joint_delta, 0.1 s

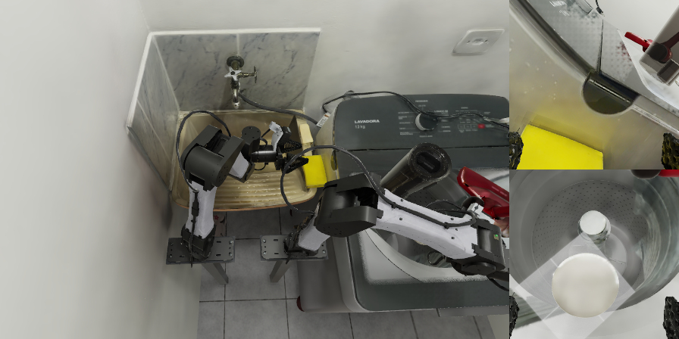R joints -109 93 82 -65 -36 -62, -14 -497 395, 49 -39 -78, -67 -74 -5, 93. L joints -30 112 37 67 57 -18, 276 -182 321, 4 -100 -7, -90 -6 43, 90. Camera -184 -5 1088, 47 -3 -88, -3 -100 1

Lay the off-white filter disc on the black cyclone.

R511510478523500501501 L500500500500500500501
